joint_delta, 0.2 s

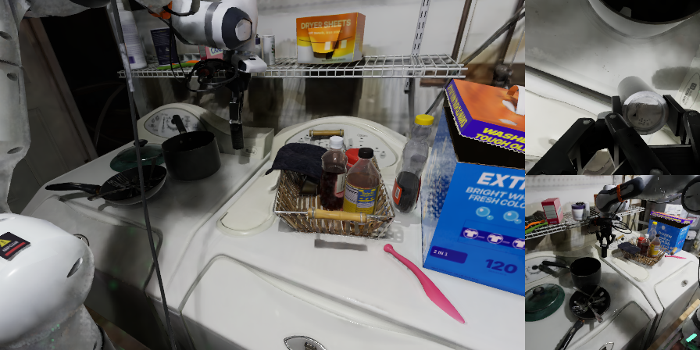R joints 10 21 -4 -94 11 112 68, 640 115 165, -7 16 -98, 90 43 0, 41. Camera -17 -358 452, 74 44 -51, 47 -88 -7

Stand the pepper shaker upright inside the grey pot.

R504493498493497502504461
